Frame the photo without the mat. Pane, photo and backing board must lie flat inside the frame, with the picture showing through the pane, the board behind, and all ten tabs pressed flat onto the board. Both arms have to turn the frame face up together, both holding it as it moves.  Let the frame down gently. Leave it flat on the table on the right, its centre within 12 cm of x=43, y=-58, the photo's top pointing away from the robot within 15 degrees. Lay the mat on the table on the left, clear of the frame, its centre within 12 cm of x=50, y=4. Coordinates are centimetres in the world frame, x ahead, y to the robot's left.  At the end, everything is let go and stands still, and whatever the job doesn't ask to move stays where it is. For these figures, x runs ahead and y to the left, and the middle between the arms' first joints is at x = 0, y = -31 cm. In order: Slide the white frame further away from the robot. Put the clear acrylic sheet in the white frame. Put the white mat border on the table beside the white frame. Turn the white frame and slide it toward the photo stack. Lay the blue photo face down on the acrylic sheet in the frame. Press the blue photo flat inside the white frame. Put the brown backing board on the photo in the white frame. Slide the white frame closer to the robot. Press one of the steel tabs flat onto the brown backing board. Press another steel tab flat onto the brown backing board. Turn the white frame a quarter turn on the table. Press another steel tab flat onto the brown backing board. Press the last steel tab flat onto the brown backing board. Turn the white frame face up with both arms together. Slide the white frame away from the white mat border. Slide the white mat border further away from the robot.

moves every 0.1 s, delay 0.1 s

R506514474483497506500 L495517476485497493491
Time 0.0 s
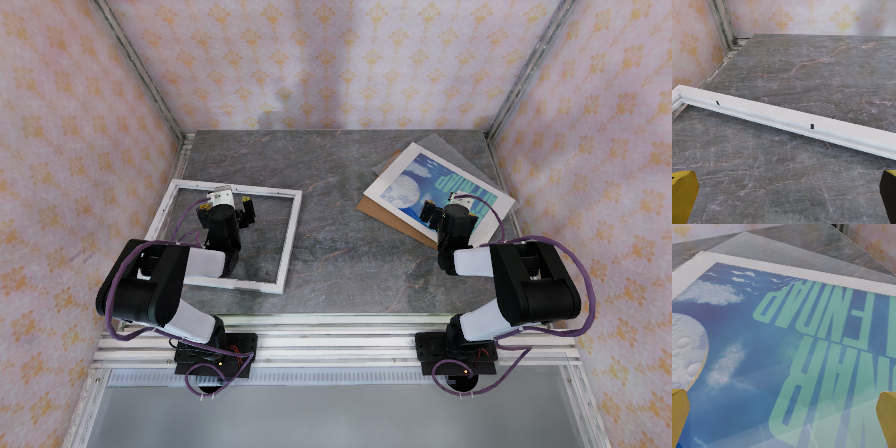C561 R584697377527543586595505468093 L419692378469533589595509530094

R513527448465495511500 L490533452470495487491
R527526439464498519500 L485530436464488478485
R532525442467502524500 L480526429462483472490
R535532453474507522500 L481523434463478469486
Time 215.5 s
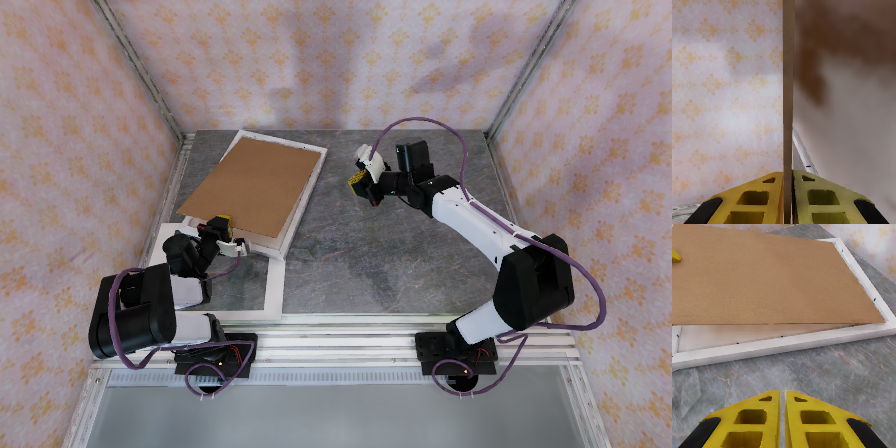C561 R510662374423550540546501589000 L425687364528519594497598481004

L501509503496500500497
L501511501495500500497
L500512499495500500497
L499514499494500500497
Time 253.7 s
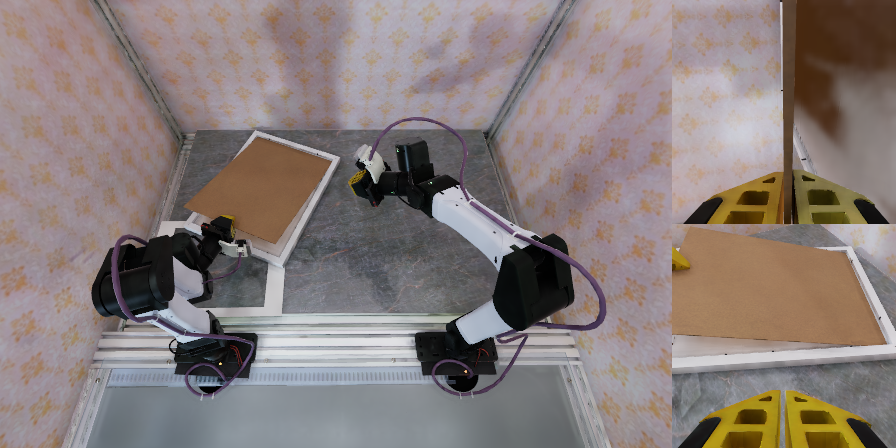C561 R510662374423550540546501589000 L426692366534519592493598483004

hold
hold
hold
hold
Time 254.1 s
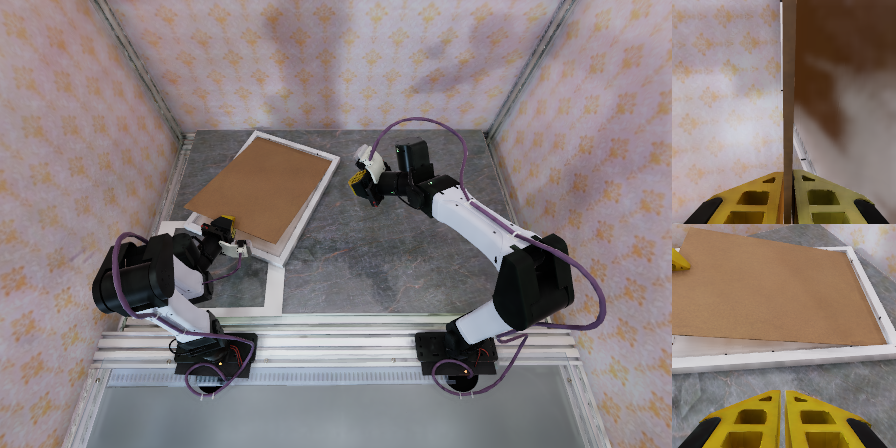C561 R510662374423550540546501589000 L426692366534518592494598483004

hold
hold
hold
hold
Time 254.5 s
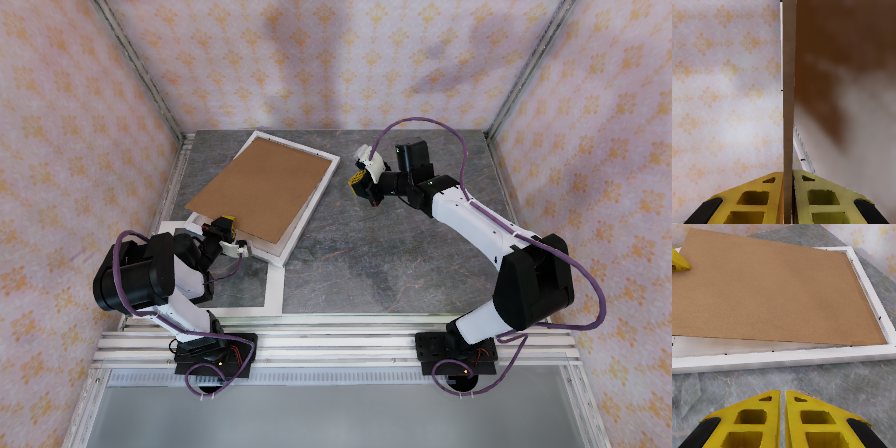C561 R510662374423550540546501589000 L426692366533518592494598483004

L498499502501499500497
L497497502502498501497
L497498502
L497498502503499500497
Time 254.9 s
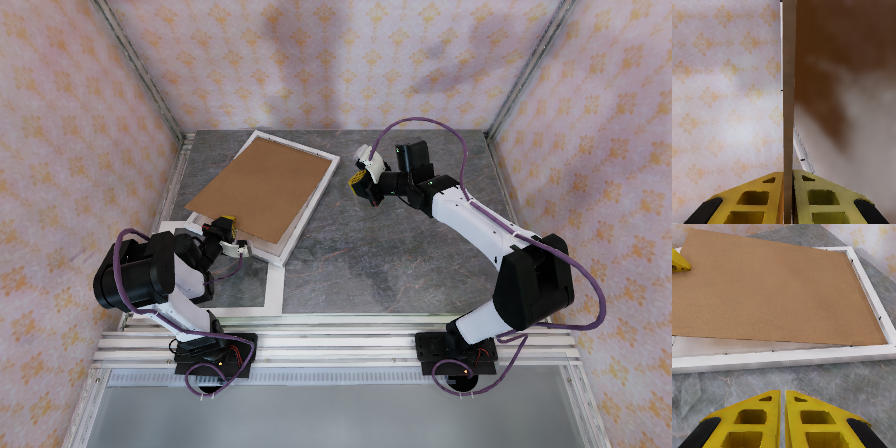C561 R510662374423550540546501589000 L427692366533518593494598483004

L497502501502499500497
L497504500501499500497
L497503499
L497501500
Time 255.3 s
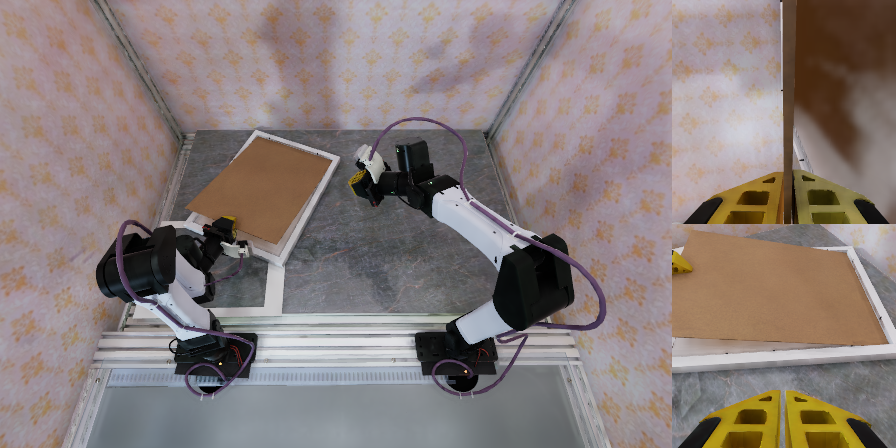C561 R510662374423550540546501589000 L427693367533517593494599484004

L497501500
L497501500
L497501500
L497501500
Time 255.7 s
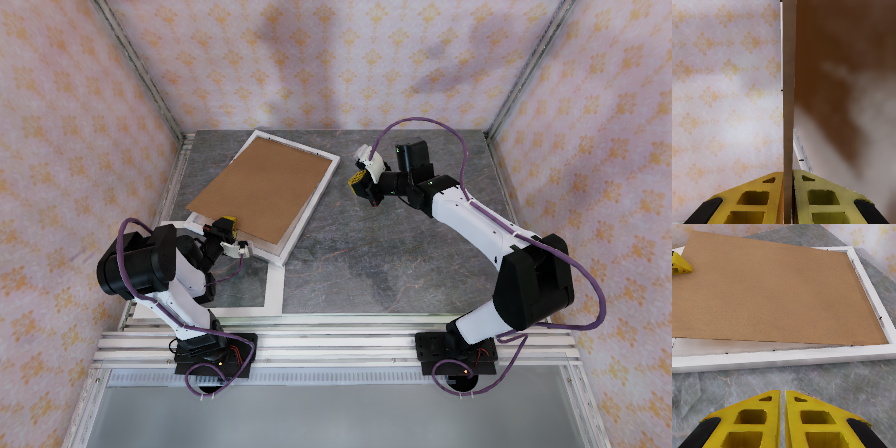C561 R510662374423550540546501589000 L427693367533517593494599484004

L497501500
L498501500
hold
L500516496488499500514
L500531493477499500509
L500528492473500503518
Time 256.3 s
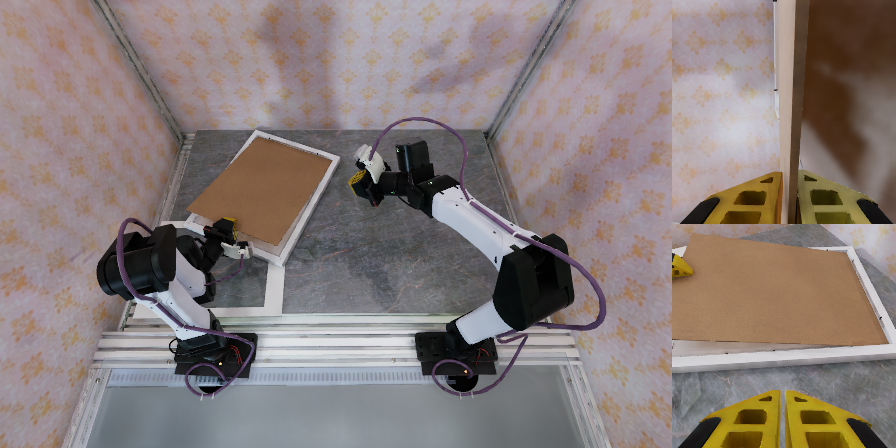C561 R510662374423550540546501589000 L426698366532524592496597476010

L499508498480501507510
L500502501481501508518
L500501501481501509512
L500502501481501508512
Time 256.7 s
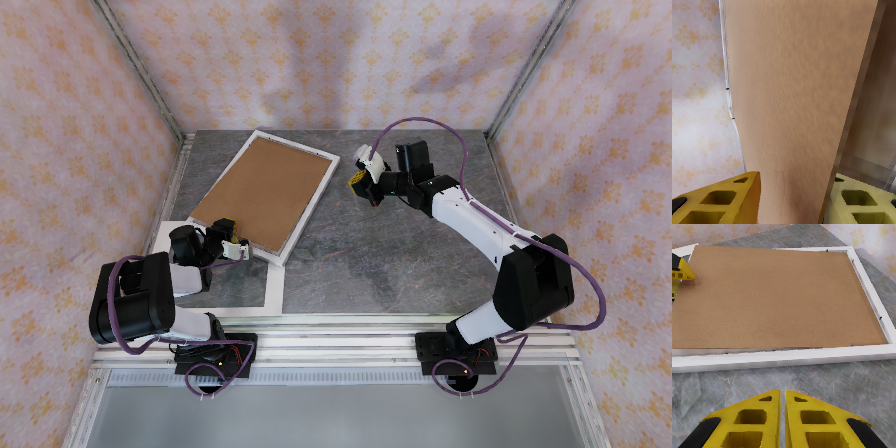C561 R510662374423550540546501589000 L426701365530544585491590457031

L499504501482501508507
L499504501483501508510
L499504500483500508507
L498505500483500508506
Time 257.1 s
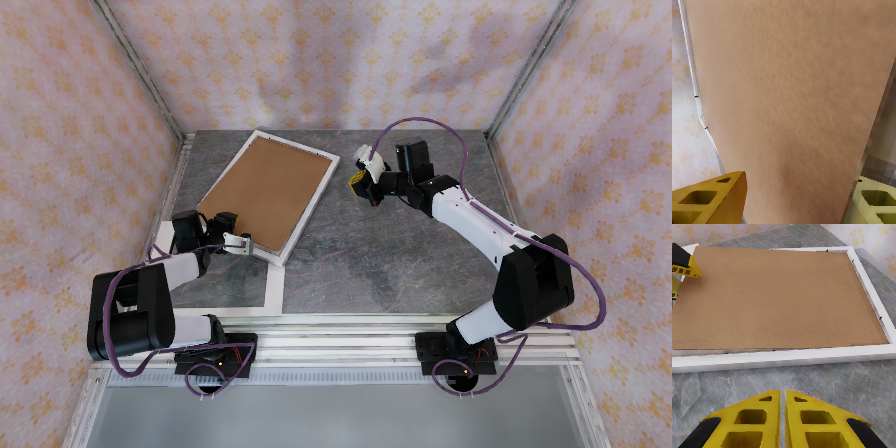C561 R510662374423550540546501589000 L426701367528560575484580443044

L497506499484499508500
L498505501485500507500
L498504503487500506500
L499500506493501504500
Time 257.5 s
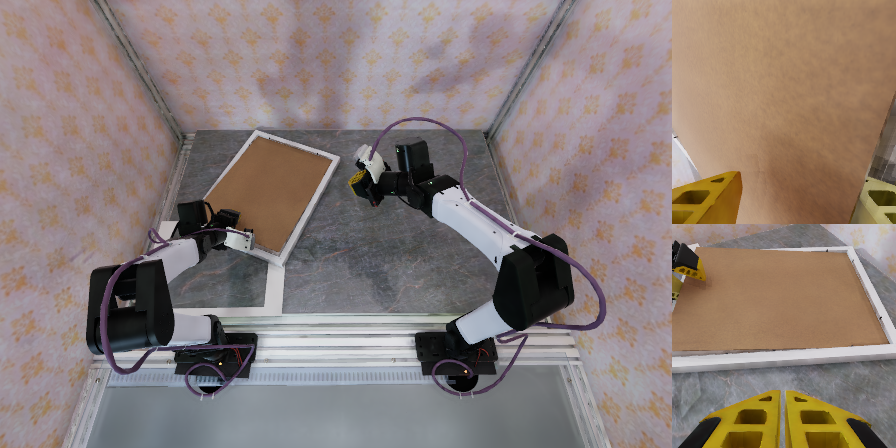C561 R510662374423550540546501589000 L426703367524572565478569431048

L500497506498501503500
L498496500
L497495496
L495495491501501501500
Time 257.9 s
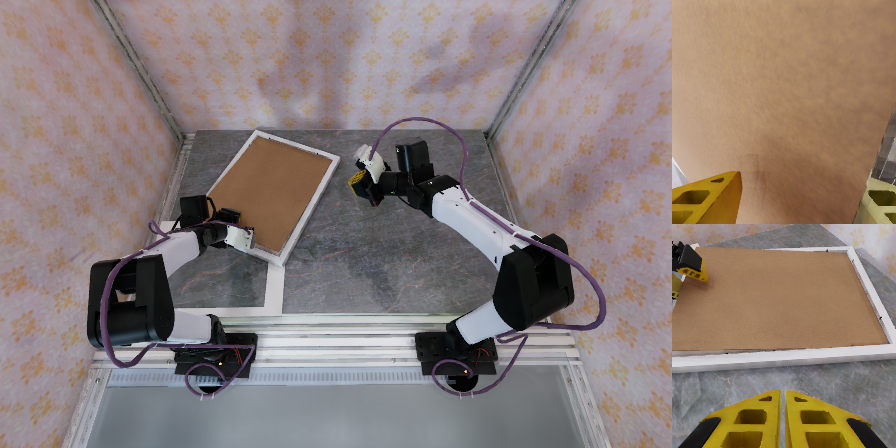C561 R510662374423550540546501589000 L427704367523576561477565428048

L495496486
L494498480499501500500
L495501475498501500500
L495495466493500499500
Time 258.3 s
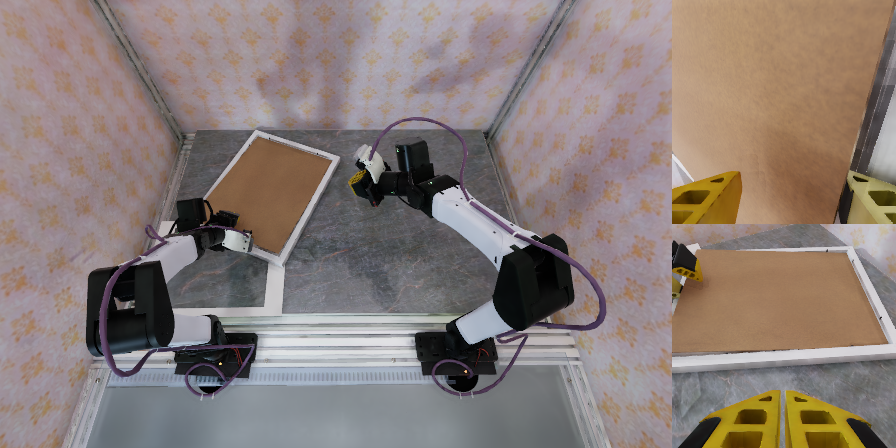C561 R510662374423550540546501589000 L425703365521576561476565428048

L495490457488499498500
L502486455475498501500
L510480461465499504500
L515479479462502510500
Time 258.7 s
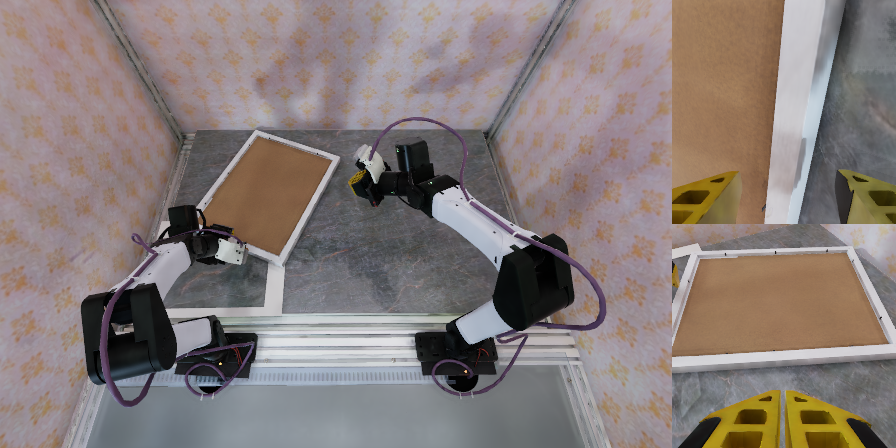C561 R510662374423550540546501589000 L423704352519587546478550416048

L518486488461503514500
L523501491466506515500
L527506496472509514500
L518500500485506509500
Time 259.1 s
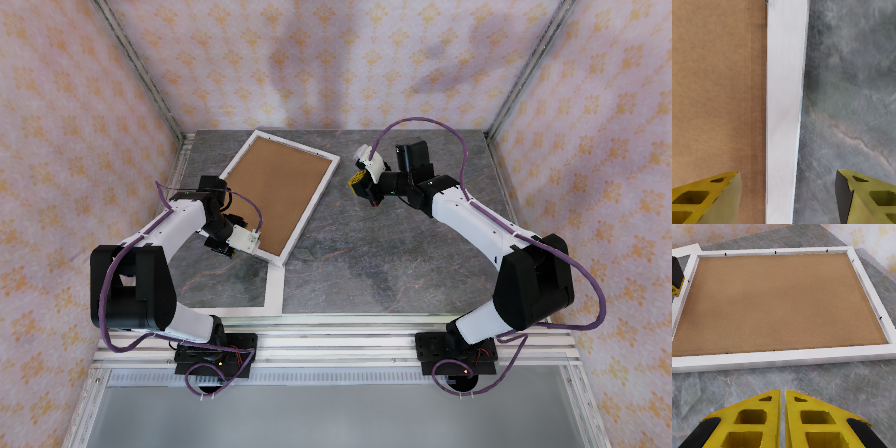C561 R510662374423550540546501589000 L431703351509599509465512407048

L508493503494501505500
L501488502
L500487504502498500500
L502488507503499499500
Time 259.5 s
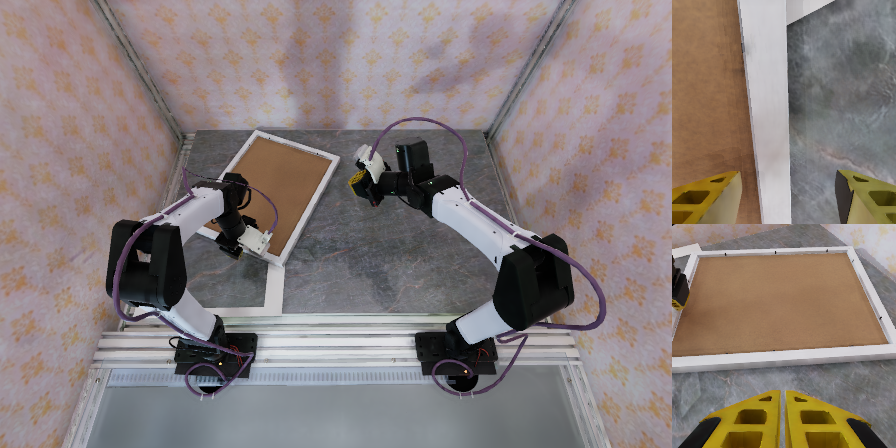C561 R510662374423550540546501589000 L434705349502600497460498408048

L503488509504499498500
L503489508504499498500
L503492505503499498500
L502495502
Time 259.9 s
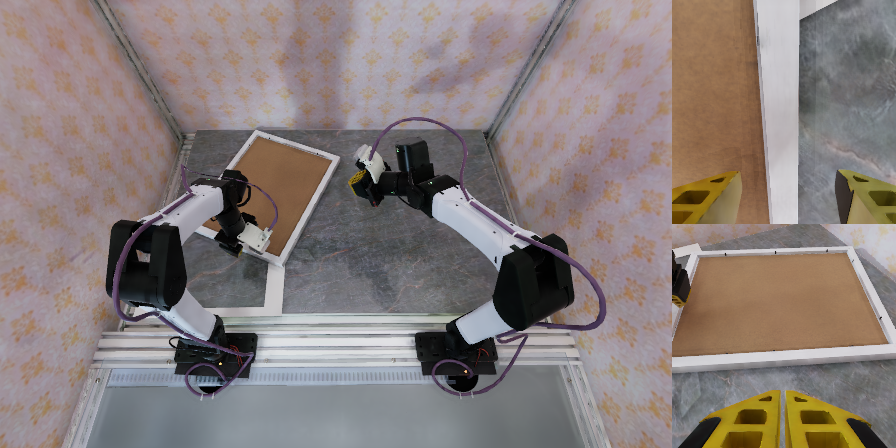C561 R510662374423550540546501589000 L434703351502600498460499408048

L502496501
L502496502
L502496502
L502498501
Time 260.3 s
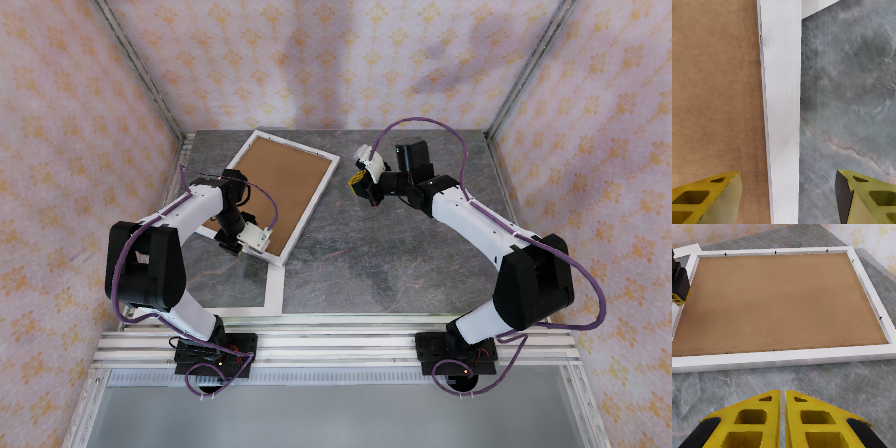C561 R510662374423550540546501589000 L434702351502600499461500408048

hold
hold
hold
hold
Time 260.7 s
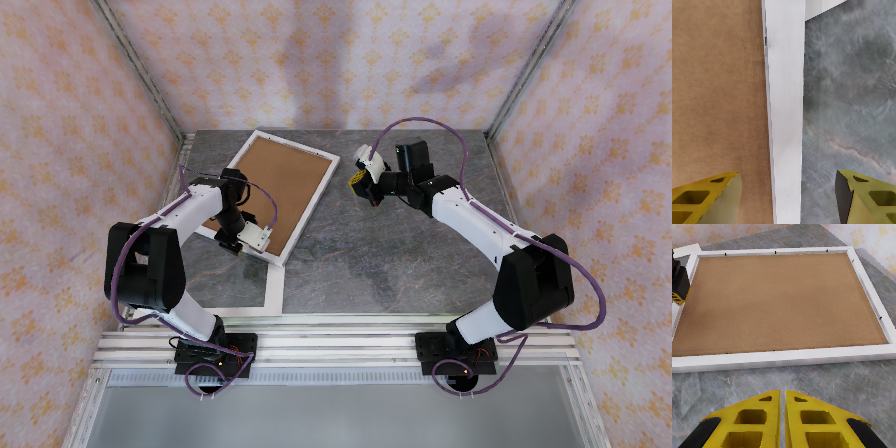C561 R510662374423550540546501589000 L435702351503600500461501408048

hold
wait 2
L502510502501500500500
L504519503503500500500
L504522502
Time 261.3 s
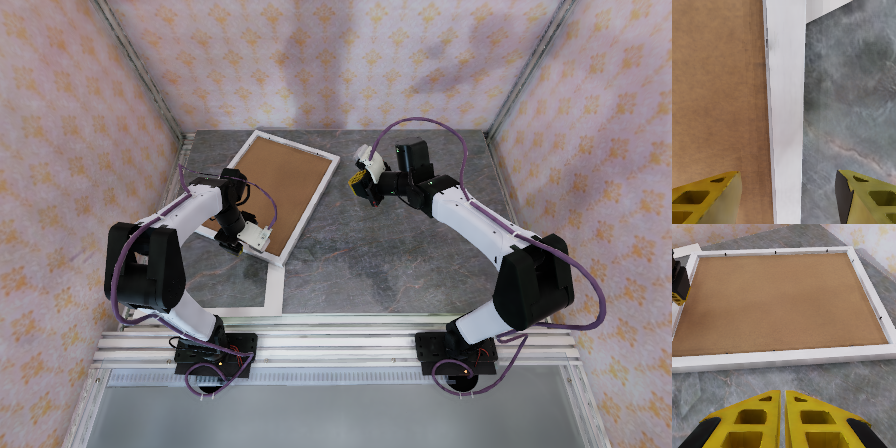C561 R510662374423550540546501589000 L435702351504600500461501408048

L503524499501500500500
L502521499500500501500
L501520499499500501500
L501519497
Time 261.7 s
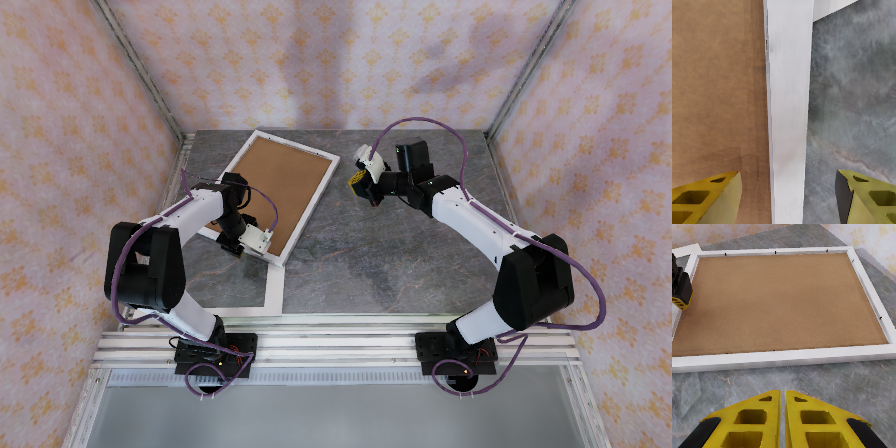C561 R510662374423550540546501589000 L435705351504600502462503407048

L501517497
L501516497
L501516497497501501500
L501516497497501501500
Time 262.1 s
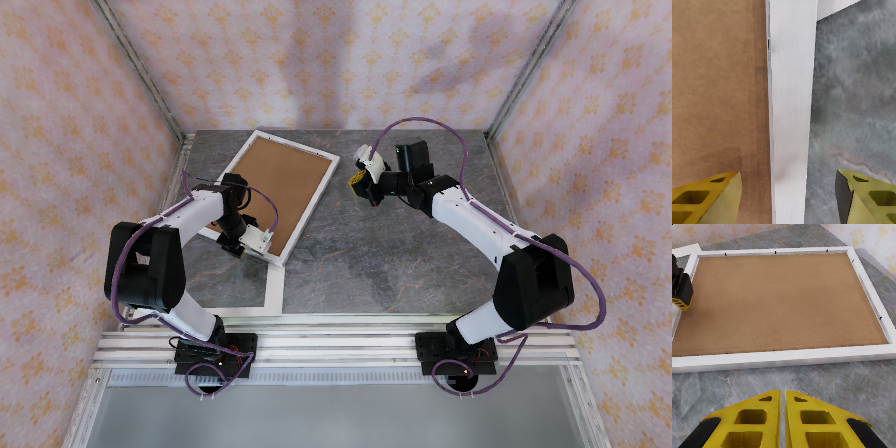C561 R510662374423550540546501589000 L435706351504600502463504407048

L501516497497501501500
L501513497
L501507498
L501503500
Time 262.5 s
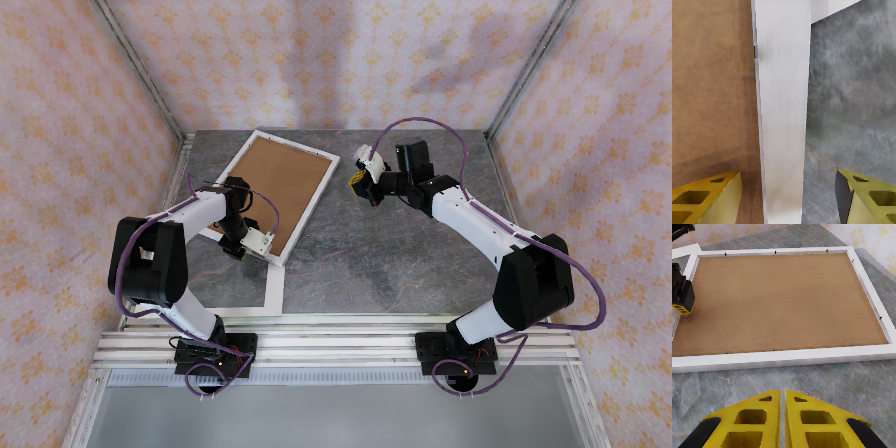C561 R510662374423550540546501589000 L435709351503600499462501407048

hold
hold
hold
hold
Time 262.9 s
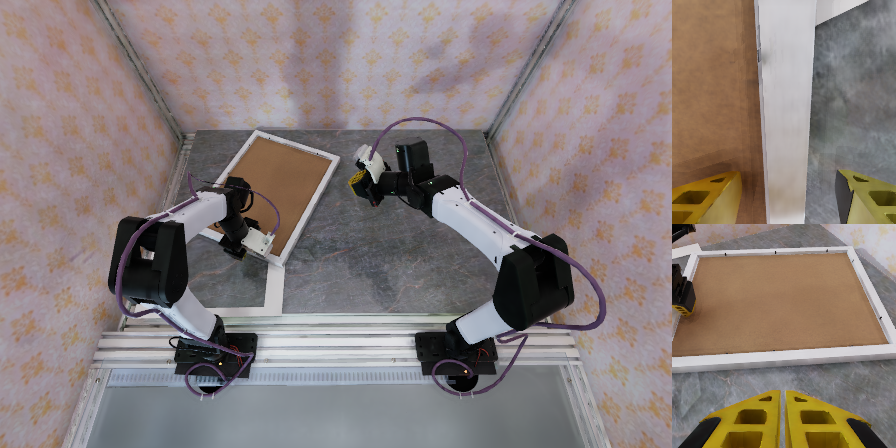C561 R510662374423550540546501589000 L435709351504600500462501408048

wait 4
L499501499500500500460
L499501499500500500460
L498501495498500501471
L499501498499500500483
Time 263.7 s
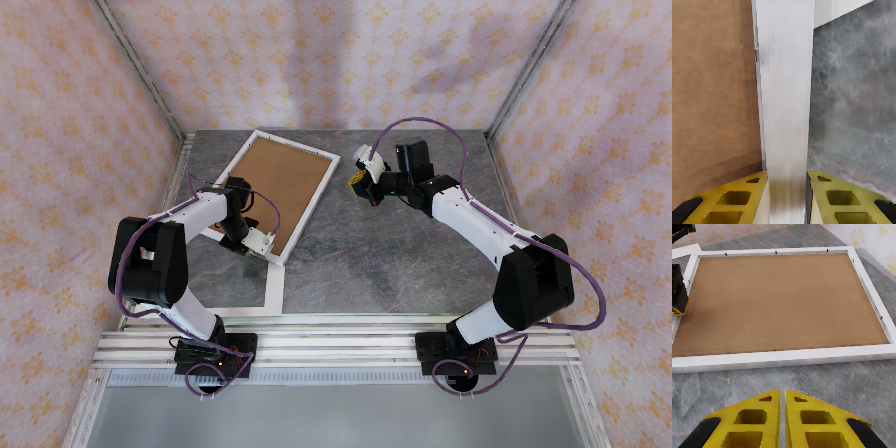C561 R510662374423550540546501589000 L435709351503600501462502408017

L499501498499500500483
L499501498499500500483
L499501498
L499501498
L499501498
L499501498
L499501498
L499501498
L499501498
L499501498
L499501498
L499501498
L499501498
L499501498
L499501498
L498498497499499500490
L498495496498498501490
L507493492498495500490
L516492489499492500490
L528492482499490500490
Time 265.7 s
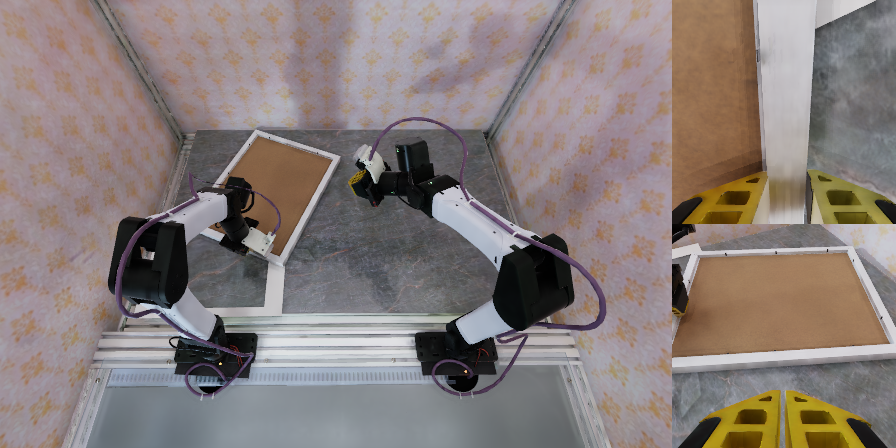C561 R510662374423550540546501589000 L436709351503600501463502407018

L538492477499488499490
L546491473499488498490
L551492471499487497490
L554492470499488497490
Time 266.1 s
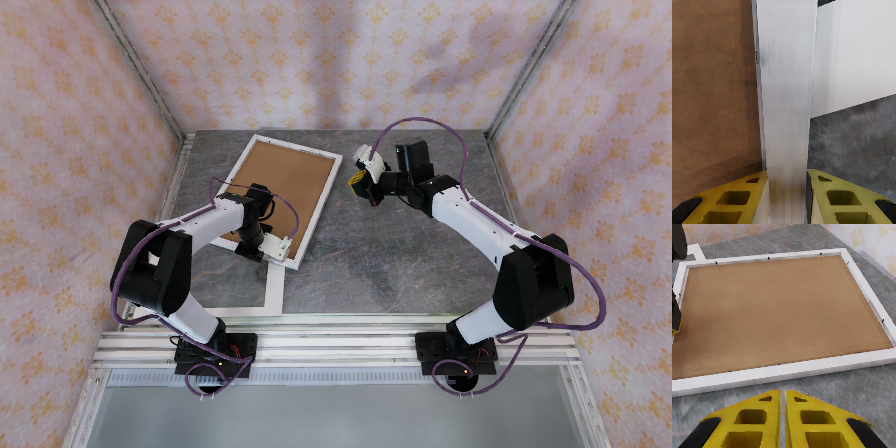C561 R510662374423550540546501589000 L447709345500600501472501404018

L555491469499489496490
L556491469499490496490
L556491471499490496490
L557491473499489496490
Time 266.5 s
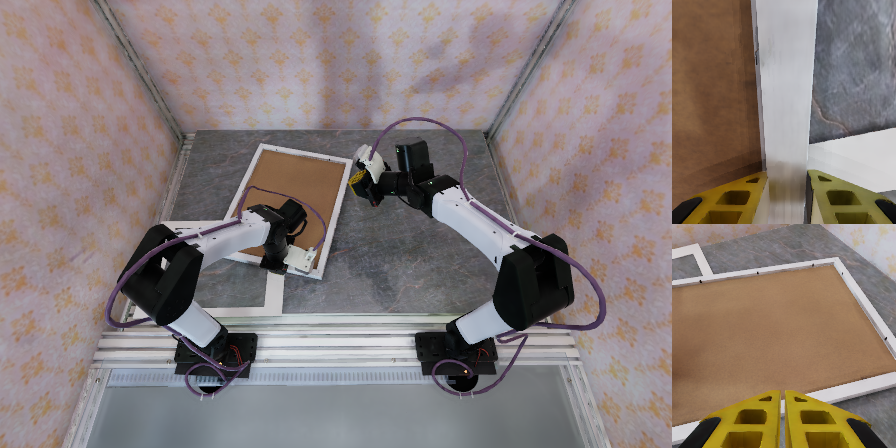C561 R510662374423550540546501589000 L463709335499600502479501402018

L558491477499489496490
L560490478499489496490
L561490478499490495490
L562490477499491495490
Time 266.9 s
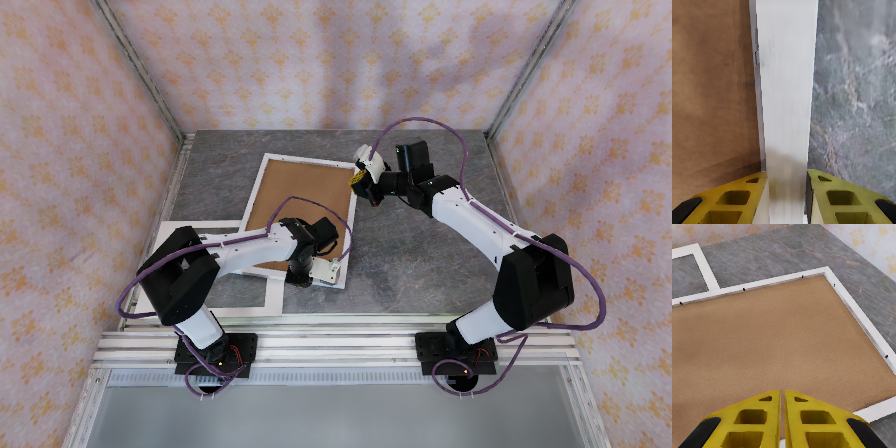C561 R510662374423550540546501589000 L479710327497600502487502401018

L563490477499492495490
L564490477499492495490
L564490477499492495490
L563490478499493495490
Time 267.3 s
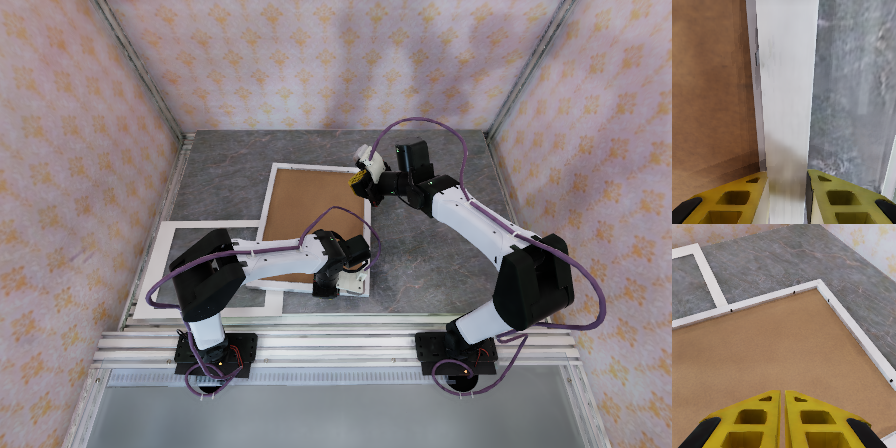C561 R510662374423550540546501589000 L495710319497600502495502400018

L562490480499494495490
R501502499500500499500 L556493483499495494490
R502503498500499498500 L550495486500497494490
R515516485500496490500 L542497488500498494490
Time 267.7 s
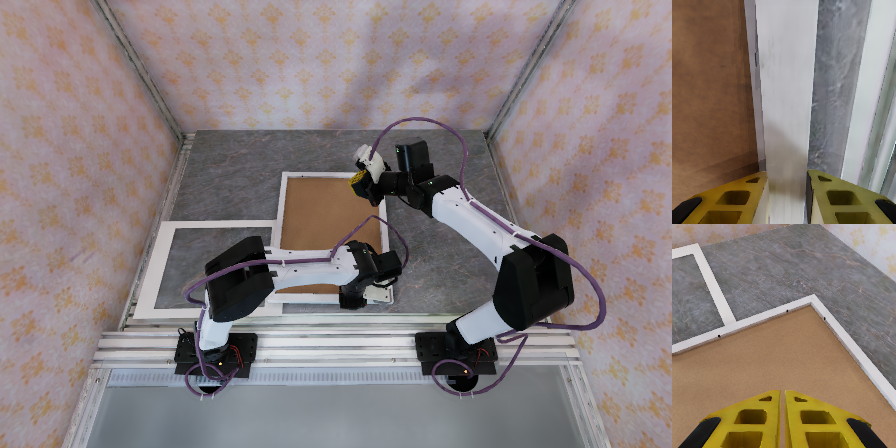C561 R510662374423550540546501589000 L510710313496600502500502400018

R528529473500494483500 L540499490500499494490
R545541458498489474500 L533499493500500493490
R557544448498484467500 L527499496500501493490
R560541445498479466500 L523499498500502493490
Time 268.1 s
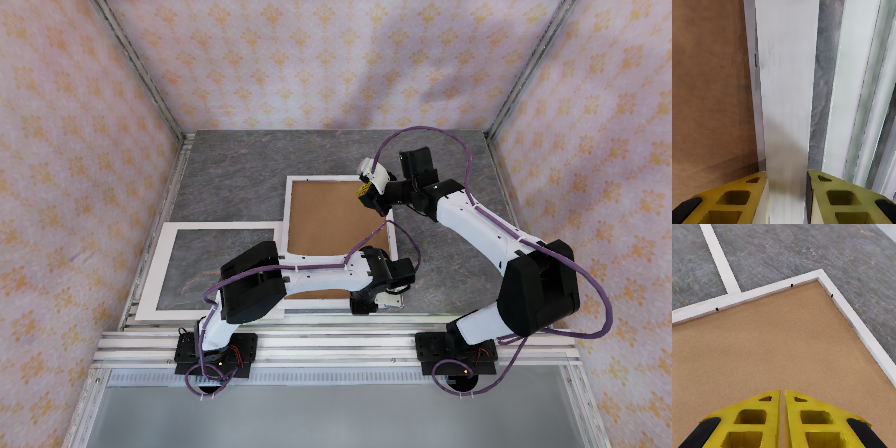C561 R517670367429562534540495591000 L516710310496600502502502400018

R560542442496476467500 L523499499500502493490
R560544440492474469500 L523499499500501493530
R560543439490473472500 L523498499500502493530
R558541441488474476500 L520498499500502494524
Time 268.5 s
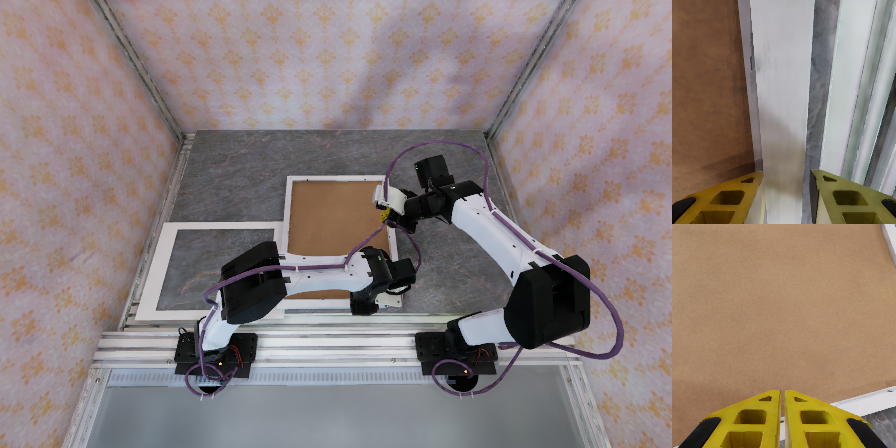C561 R534680355445580521519488597000 L517710308496600501501501400034

R556538443486475480500 L511498507501500496500
R549533450487486487500 L512487508501500495500
R543530455488496492500 L514476509501500494500
R528521464490500496500 L514476509501500494500
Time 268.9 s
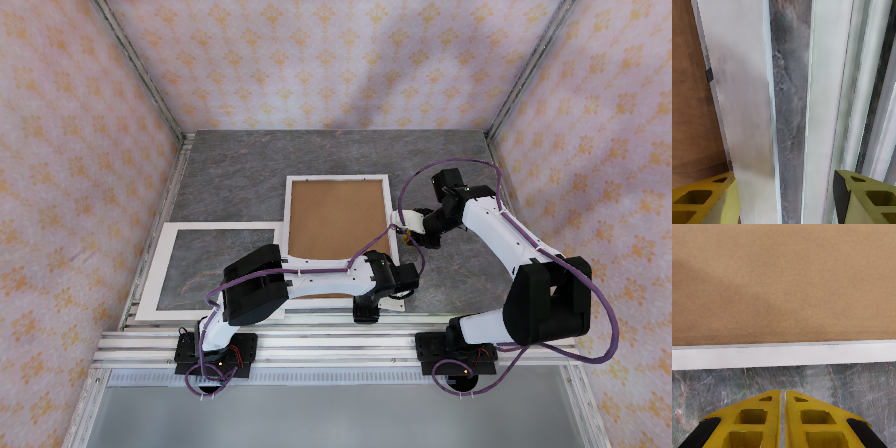C561 R552692343458590506503495600000 L518710307497600501500501400046

R514508474494499498500 L513477509501500494500
R504500483496498499500 L505484506500500497500
R502500484495498499500 L501487505
R502501484495498499500 L501487505
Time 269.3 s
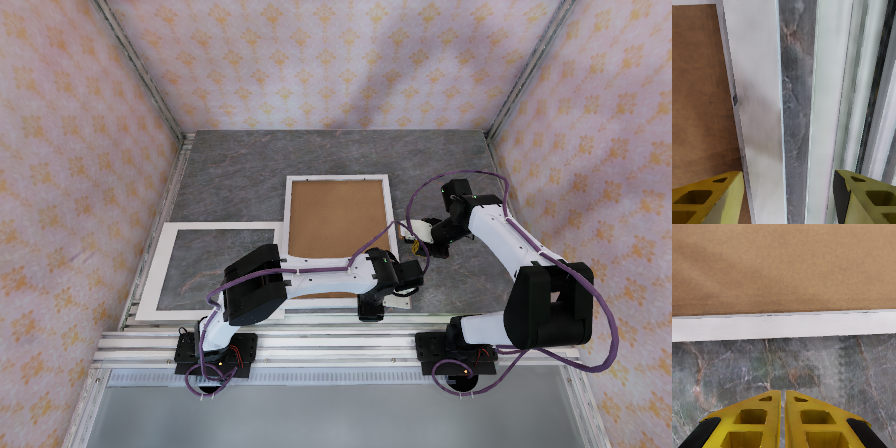C561 R555694341459591505503496600000 L521708308501600502500502400046

R502501484495499499500 L501487506
R502501485495499499500 L501487504
R502501488496499499500 L500489502
R501501492497500499500 L497492502
